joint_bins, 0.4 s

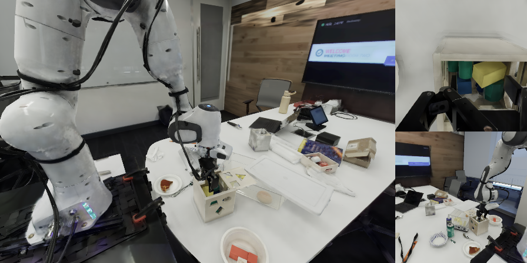R joints -1 22 -9 -148 22 170 -22, 421 -102 150, 2 1 -100, 16 99 1, 67. Camera 126 -511 649, 46 77 -44, 86 -52 0

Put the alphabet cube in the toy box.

105 124 128 132 117 121 81 194
